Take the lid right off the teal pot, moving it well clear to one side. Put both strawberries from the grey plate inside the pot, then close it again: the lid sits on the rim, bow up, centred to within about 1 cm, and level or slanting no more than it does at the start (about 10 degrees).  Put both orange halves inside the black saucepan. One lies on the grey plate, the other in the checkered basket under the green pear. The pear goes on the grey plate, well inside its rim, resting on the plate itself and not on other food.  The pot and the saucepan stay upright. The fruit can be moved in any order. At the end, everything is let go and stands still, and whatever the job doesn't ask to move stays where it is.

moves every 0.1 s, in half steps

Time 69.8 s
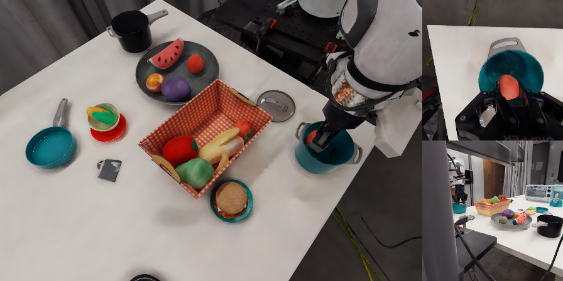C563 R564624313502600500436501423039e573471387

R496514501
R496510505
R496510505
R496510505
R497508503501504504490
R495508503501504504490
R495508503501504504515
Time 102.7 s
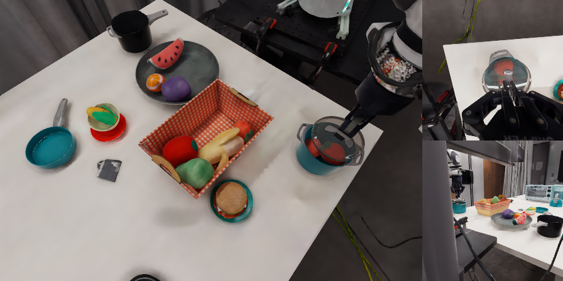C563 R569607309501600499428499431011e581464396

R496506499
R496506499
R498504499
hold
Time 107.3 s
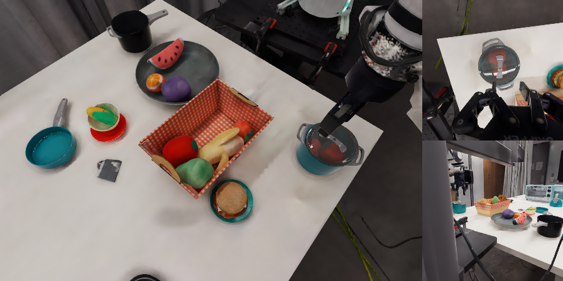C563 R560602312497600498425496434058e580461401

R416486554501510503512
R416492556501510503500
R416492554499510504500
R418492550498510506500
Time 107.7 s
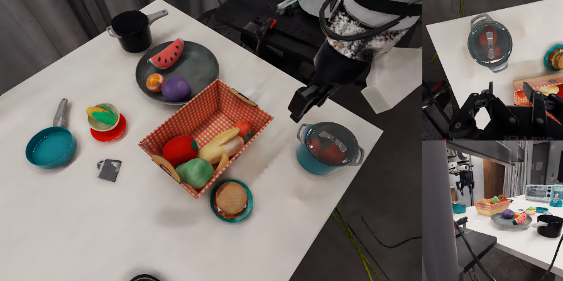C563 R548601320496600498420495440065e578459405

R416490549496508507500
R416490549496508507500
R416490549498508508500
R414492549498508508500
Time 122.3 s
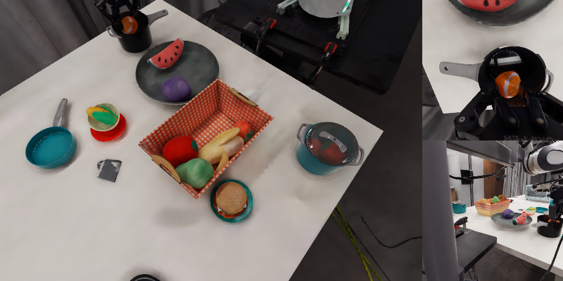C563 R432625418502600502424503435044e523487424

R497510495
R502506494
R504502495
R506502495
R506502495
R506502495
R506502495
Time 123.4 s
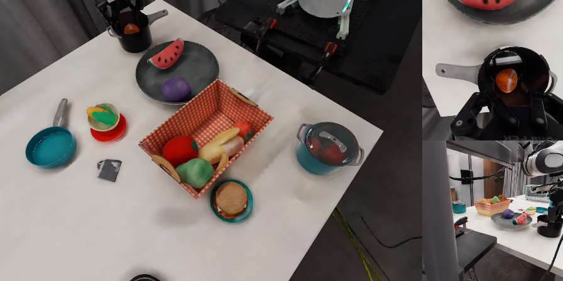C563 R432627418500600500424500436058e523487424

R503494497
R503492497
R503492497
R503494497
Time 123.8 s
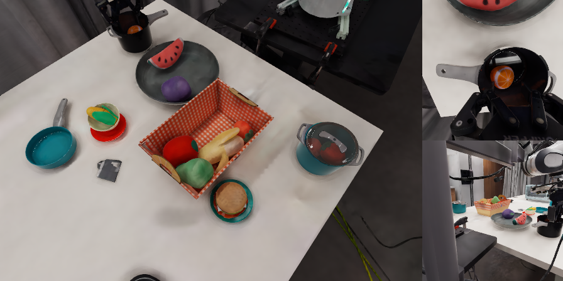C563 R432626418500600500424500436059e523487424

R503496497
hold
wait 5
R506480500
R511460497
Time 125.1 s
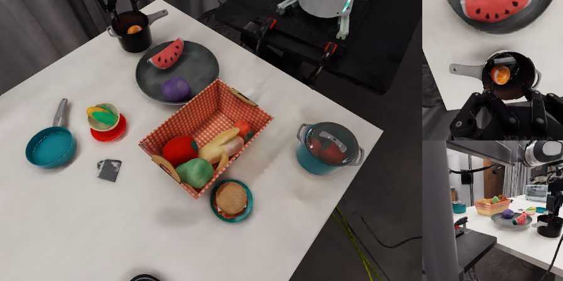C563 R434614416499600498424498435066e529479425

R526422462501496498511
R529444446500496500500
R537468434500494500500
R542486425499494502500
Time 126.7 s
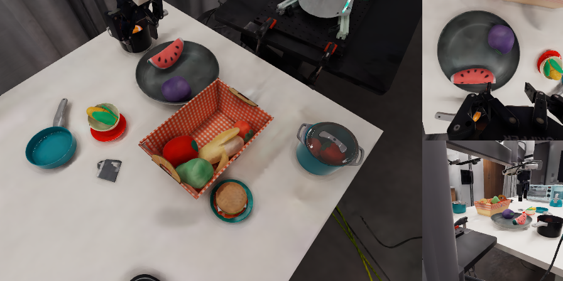C563 R457604369495599489439488422072e545468415

R540492418496496505500
R538492418494496505500
R538492418494496505500
R536492417494498506500
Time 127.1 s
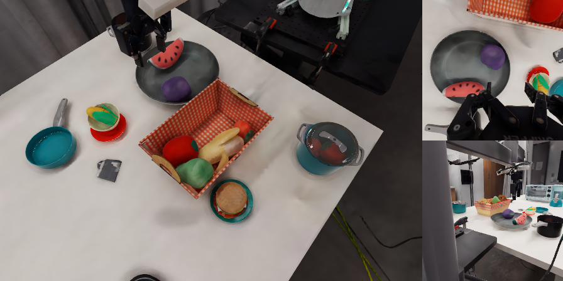C563 R464603357494599487444485419072e548468412

R536492417494498506500
R538492418494498506500
R539492416494498505500
R538492418494498505500
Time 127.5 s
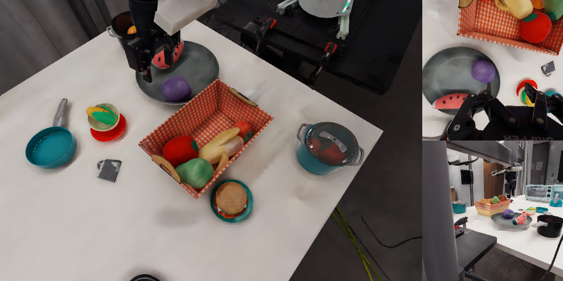C563 R470602344492598484448482417072e550468409

R537492415494496505500
R535494414494496505500
R533494414494496505500
R532496411494498506500
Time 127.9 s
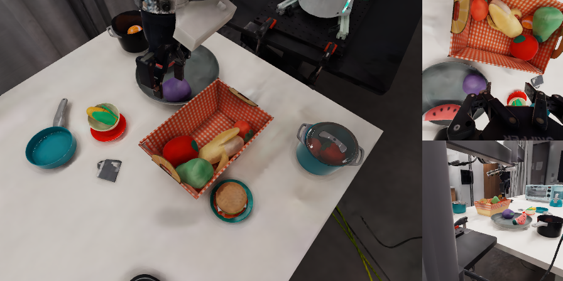C563 R477601332492598480452479415072e552468406

R530496409494498506500
R529498406494496505500
R525500405494496505500
R521502404494496505500
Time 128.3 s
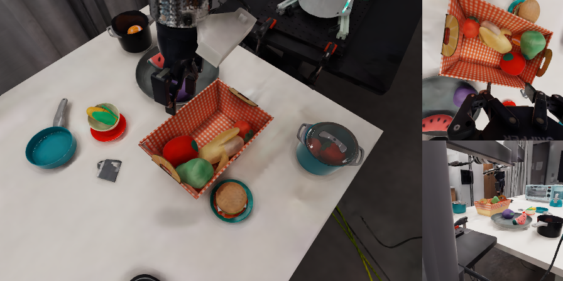C563 R485599321491597477457475413072e554468403

R520506402494496506500
R518510403496496507500
R509512423496498505500
R505512430497498503500
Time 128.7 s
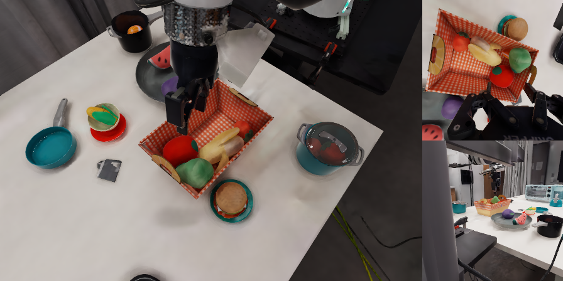C563 R491598310490596474461472412072e556469400

R498510439
R496510440498500506500
R497510442
R493512456
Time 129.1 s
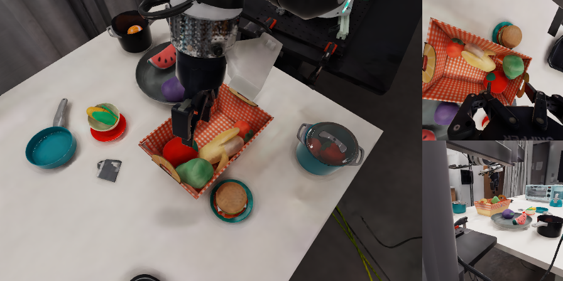C563 R493598304490596473463471412072e556470397

R491512462499502504500
R485512466
R485512466
R488510463499502504500
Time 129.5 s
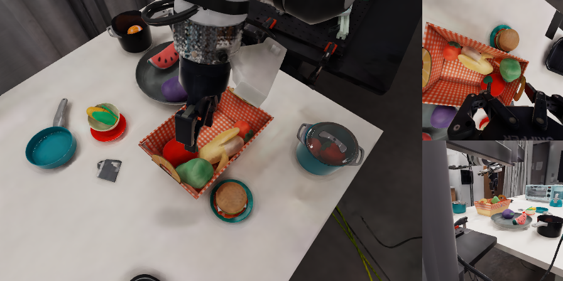C563 R494598301490596472464470412072e556471396

R491510462
R491510462
R487512467
R485512474
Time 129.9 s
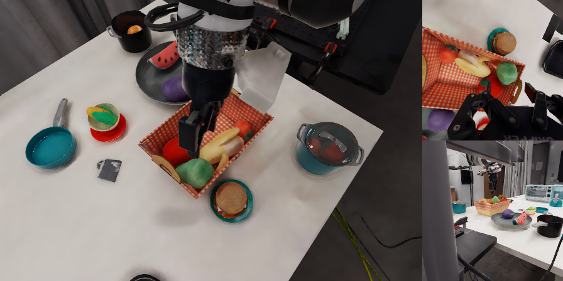C563 R495598298490595471464470412072e556471395

R481514480
R481512481
R480512483
R480512483
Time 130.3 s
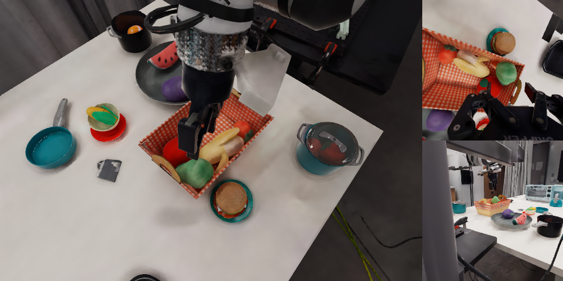C563 R495598298490595472464470412072e556472395

R484512485
R489510488
R494506492
R497500497
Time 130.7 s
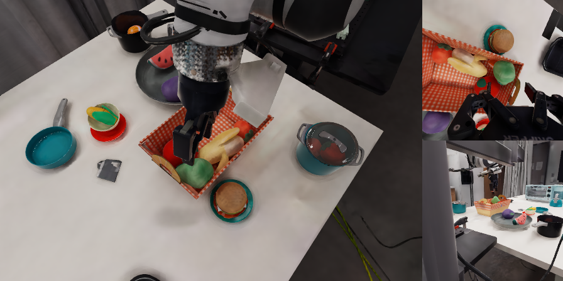C563 R493600296488595472463470412072e555474393

hold
R501494503
R503496503
R503496505
R505496506
R505496506
R503496505
R503496505
R503496505
R504514493500496500500
R504530480500494500500
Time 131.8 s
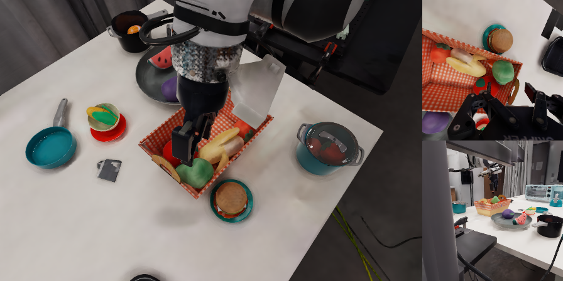C563 R493600295488595472463469412072e555475392

R504556472500494500500
R499572468500494500500
R494570467
R487568469
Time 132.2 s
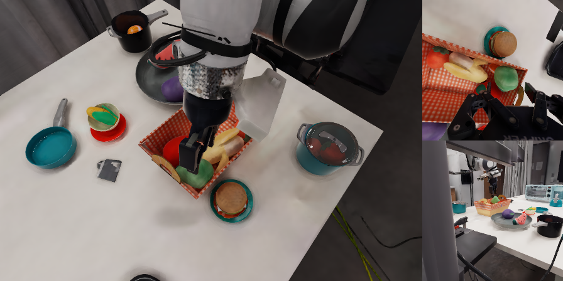C563 R495607293489595472464470412072e553478389

R484560470
R484552472
R483544474
R485538474
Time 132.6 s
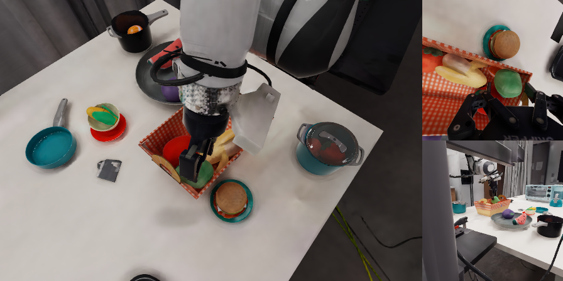C563 R494613292489595472464470412072e551482386

R484534476
R486530479
R490524486
R492520491
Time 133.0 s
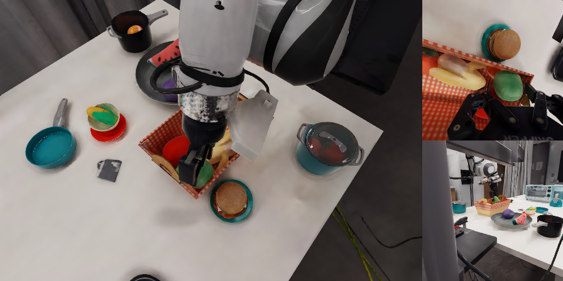C563 R494615291489595472464470412072e550484385

R495516496
R498514499
R498514499
R498514499
R498514499
R498514499
R498514499499496502460
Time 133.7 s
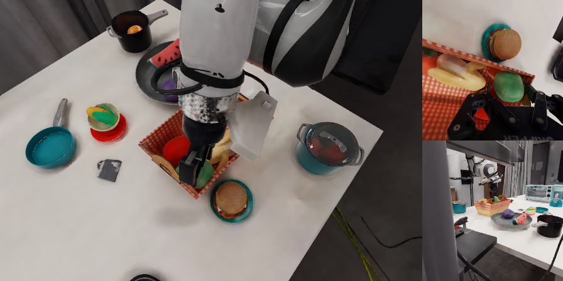C563 R494616290489595472465470412071e550484385

R498510499499498502460
R498506499500498500460
R498500499500498500460
R501498498500500500460
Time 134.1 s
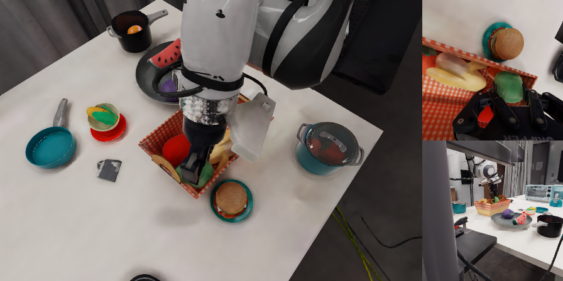C563 R493617291489595472466469411051e550485384

R501498498500500500460
R501498498500500500460
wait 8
R503478509
R509458519
R513432527
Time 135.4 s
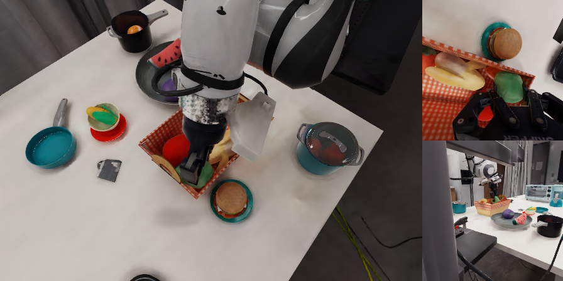C563 R493615290488595471466469411051e550484385

R520410536
R519398541
R517394545
R510412562
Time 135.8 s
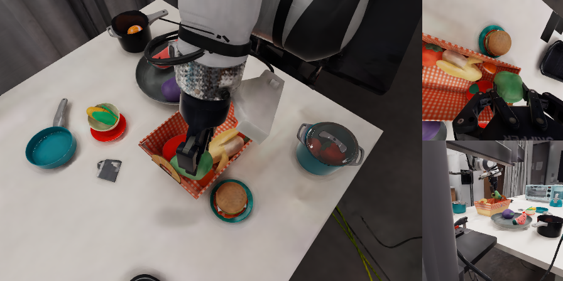C563 R493602291487594470466467412051e554477390

R503430578
R499460598
R497478610
R501492618
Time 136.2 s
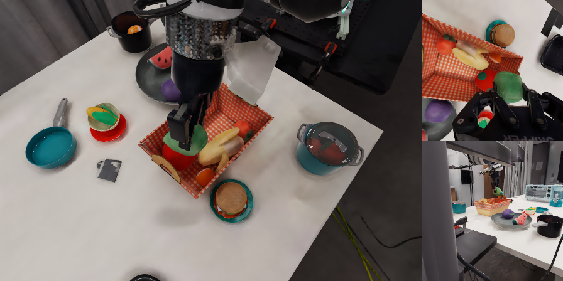C563 R490595302487595471466468411051e557470397

R506494615
R509494612
R510490610
R510490610
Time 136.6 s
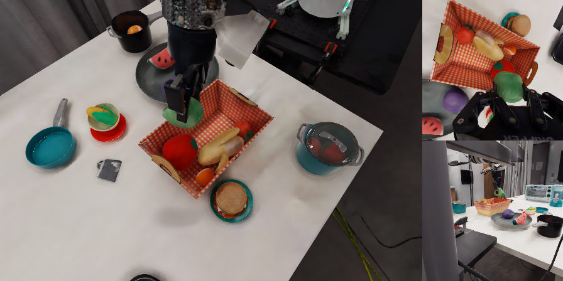C563 R488596317488595472465470411051e557466403

R510490610
R508490609
R507490607
R505492606
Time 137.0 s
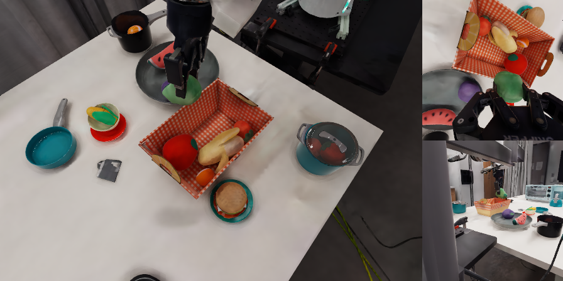C563 R487596331489595472465470411051e559463410

R503492606
R503496606
R503500604
R503504604
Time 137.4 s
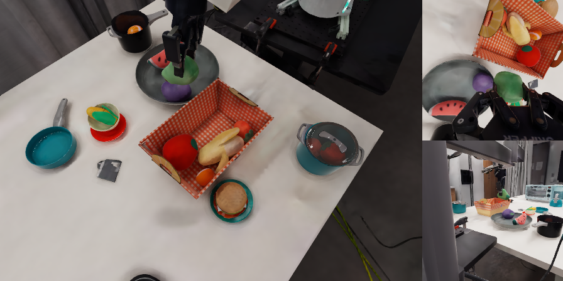C563 R485597345489595472465470411051e560461415

R504508602
R502512601
R501516599
R500524596
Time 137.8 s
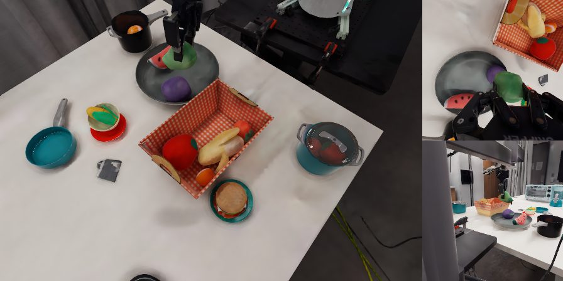C563 R483600359489595471465469411050e561460418

R499530592
R500544580
R501560570
R504578549
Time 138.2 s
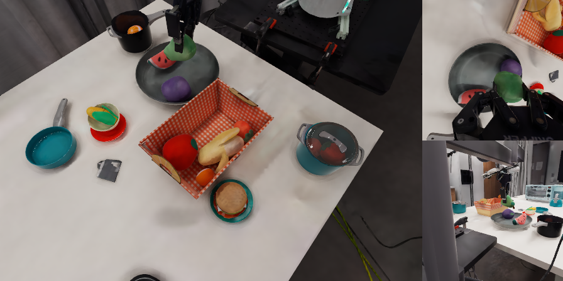C563 R482605370489595471465469411050e558460420

R503588532
R503574518
R498568506
R492556498
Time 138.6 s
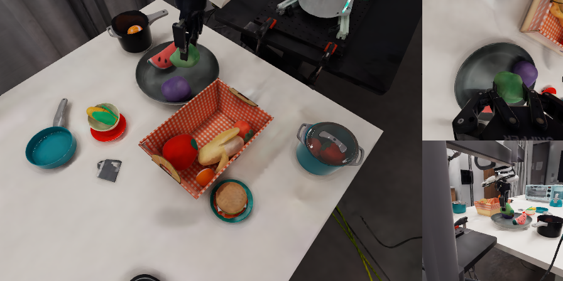C563 R484616374489595472466470411050e550465419

R491548495
R490538497
R490534497
R490528497
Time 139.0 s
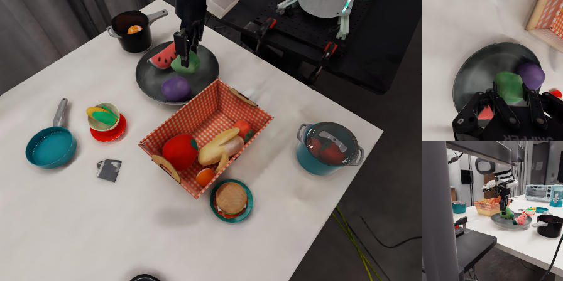C563 R483621374489595472466470411050e544468418

R490526497
R492522498
R496516499
R499510502
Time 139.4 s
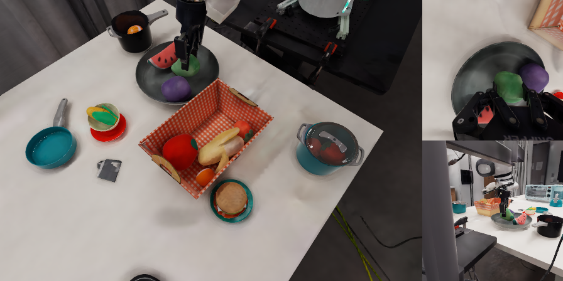C563 R483624374489595472466470411050e542470419

R503506503
R505502504
R505502504
R505502506
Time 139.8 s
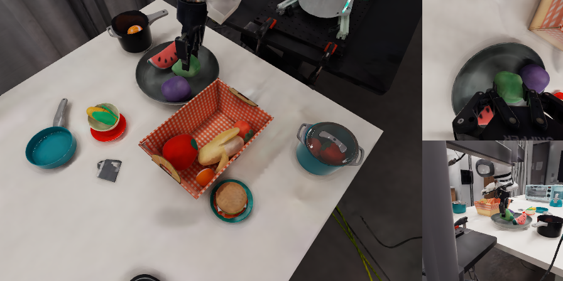C563 R484624374489595471466469411050e541470419

R503502505
R503502505
R503502505500502500527
R503502505500502500527
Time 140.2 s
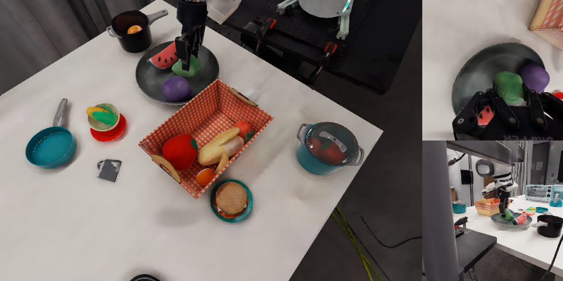C563 R484624374489595471466469411054e541470420

R503502505500500500527
R503502503500500500521
R503500503500500500512
hold
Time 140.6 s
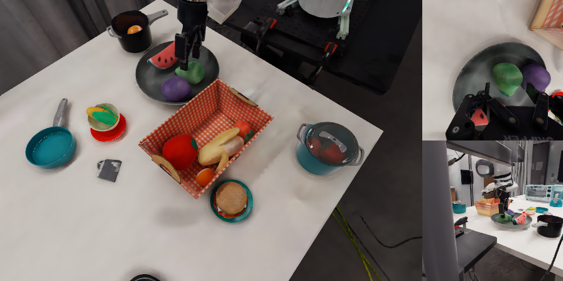C563 R484624375489595471466469411078e540470421

hold
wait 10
R506480508
R514460517
R520432523
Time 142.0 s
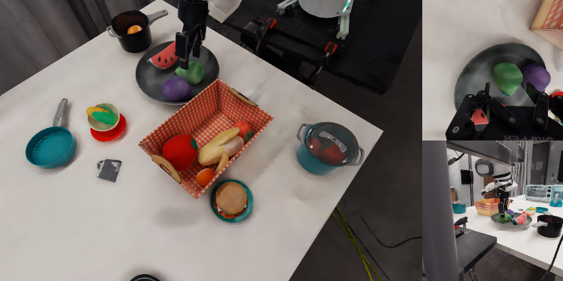C563 R484623375488595472466469411078e542469421

R525408527
R523398501499504497482
R518398476499506496482
R520420441499510491485
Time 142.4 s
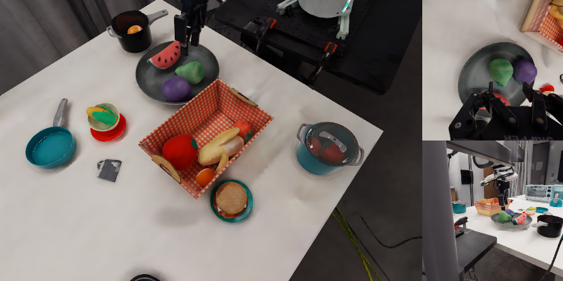C563 R484611375487595471466468412062e553462421

R522444421499514489495
R520470441499512489500
R519488439500514487500
R514494433500516487500
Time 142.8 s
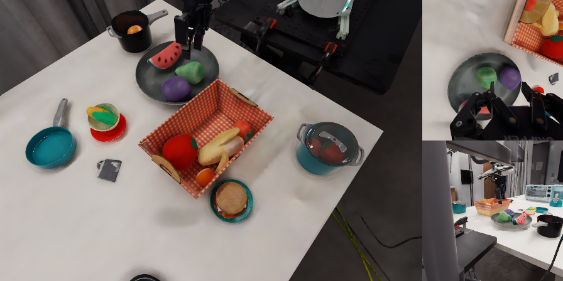C563 R488606365488595471460468414060e559460419

R510496419500520487500
R508496406500520487500
R510500400498520485500
R508506400498520485500
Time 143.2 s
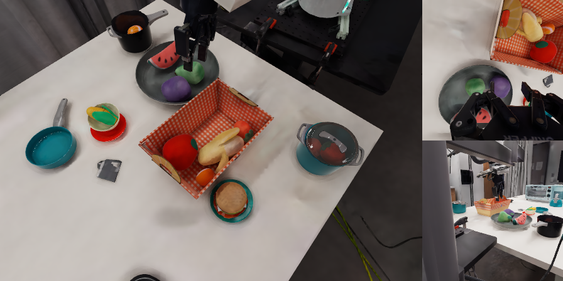C563 R490603352489595470452469418060e560461416

R505508401498520485500
R505510403500520485500
R505510401500522485500
R504510401500522485500
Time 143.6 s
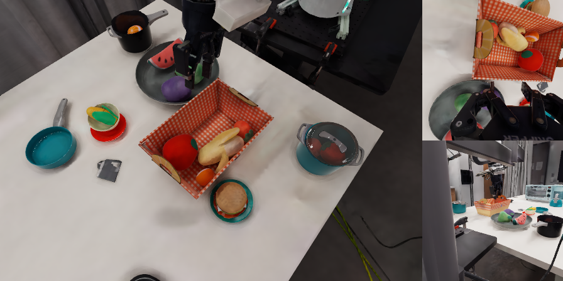C563 R492603338491595469444470423060e559463411

R504510401502520486500
R504512401503520484500
R503512403503520484500
R503512403502522486500
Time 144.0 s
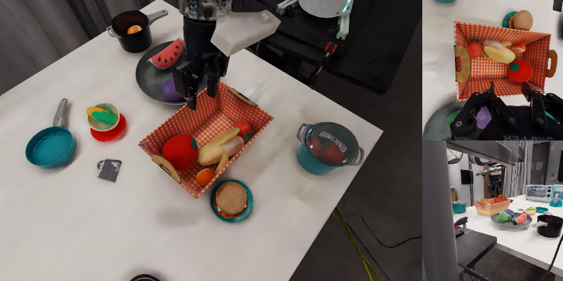C563 R495602324494595468436472429060e558465405

R499512401502520486500
R499512403504520489500
R494514425505516491500
R491518434505514491500
